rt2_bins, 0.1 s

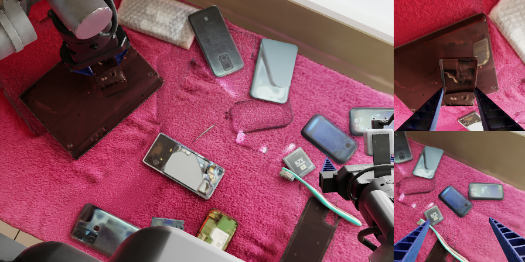R 427 -191 124, 54 31 -78, 50 -86 0, 103. L 396 319 81, 0 0 -100, 77 -64 0, 54. Camera 136 -9 1121, 21 10 -97, 44 -90 0

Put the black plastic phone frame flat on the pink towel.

0 128 128 128 128 128 128 0 128 117 129 127 128 127 164
